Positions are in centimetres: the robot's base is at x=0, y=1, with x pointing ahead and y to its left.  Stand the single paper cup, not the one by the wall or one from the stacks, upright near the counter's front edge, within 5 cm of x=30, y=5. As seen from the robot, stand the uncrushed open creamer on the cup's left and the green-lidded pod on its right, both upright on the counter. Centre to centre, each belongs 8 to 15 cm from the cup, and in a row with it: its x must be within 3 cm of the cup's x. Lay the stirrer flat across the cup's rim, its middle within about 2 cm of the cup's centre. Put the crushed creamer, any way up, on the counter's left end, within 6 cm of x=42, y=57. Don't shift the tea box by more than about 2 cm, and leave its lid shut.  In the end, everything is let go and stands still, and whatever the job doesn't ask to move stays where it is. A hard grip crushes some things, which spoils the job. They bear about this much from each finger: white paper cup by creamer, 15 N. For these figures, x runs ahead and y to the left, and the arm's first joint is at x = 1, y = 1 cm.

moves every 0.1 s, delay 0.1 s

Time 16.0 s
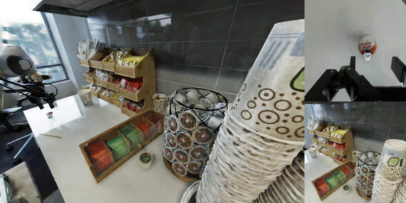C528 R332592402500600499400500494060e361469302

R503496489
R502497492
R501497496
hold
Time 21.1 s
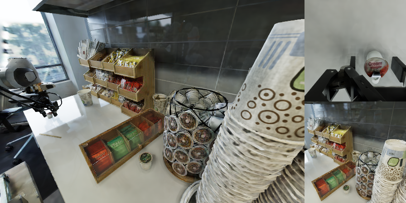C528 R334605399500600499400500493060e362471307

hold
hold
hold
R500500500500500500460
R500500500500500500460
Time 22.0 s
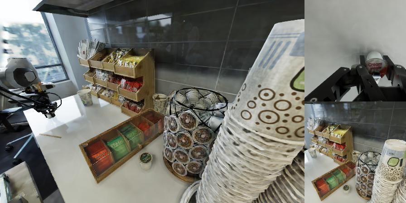C528 R334605399500600499400500493033e362471307

R500500500500500500468
R500501500500500500468
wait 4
R502486498500501500490
R504472497500502500490
R514466489500509500490
R523464480499516500490
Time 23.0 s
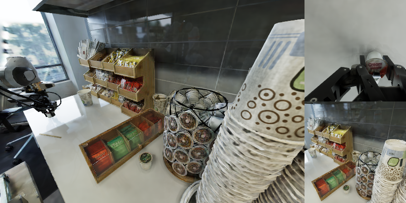C528 R335601399500600500400500495033e362470304

R532473471499522501490
R537483465499525501490
R539491461499526501490
R539495460499527501490
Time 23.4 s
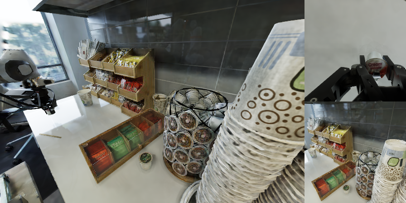C528 R345596392500600500402500518033e362466294

R538496462499527501490
R538495464500528501490
R537495465501528501490
R537495466501528501490
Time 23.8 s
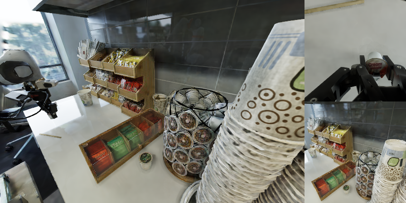C528 R355596383500600498409501541033e363465286

R537495466501528501490
R537495467502528501490
R536496467502527501490
R533497470502525501490
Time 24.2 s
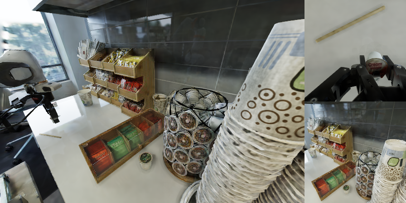C528 R368596372500600498426501567033e362464276

R525498477502519501490
R517504484502515501490
R512510490502511501490
R509513493502509501490
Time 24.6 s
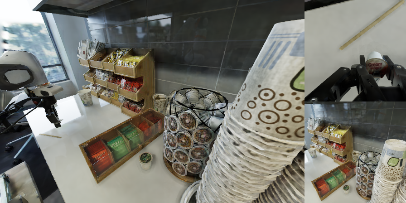C528 R375597366500600499438501579033e361464271

R507514495502507501490
R506512498501506501490
R504511501501504501490
R502511503
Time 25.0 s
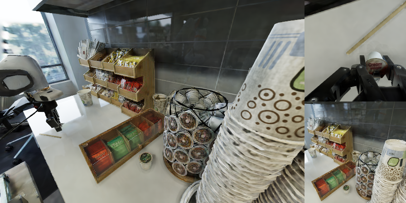C528 R377600363500600499443501582033e361464271

R501510504
R501511505
R501511505
R501510505
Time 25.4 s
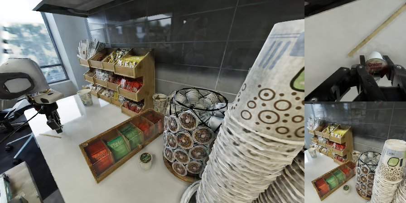C528 R377602363500600500444500583033e361464272

R501508505
R501505505
R501504505
R502502505
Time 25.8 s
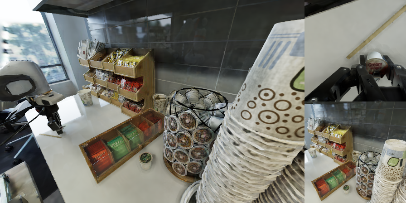C528 R377604363500600500444500583033e362464274

R502502505
R501502504
R500502504
R499501504
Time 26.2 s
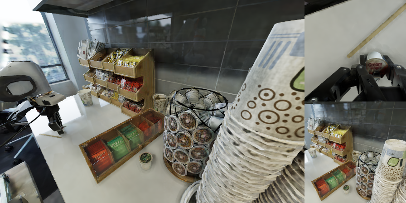C528 R377604364500600500444500583033e362464275

R499499503
R499499503
hold
hold
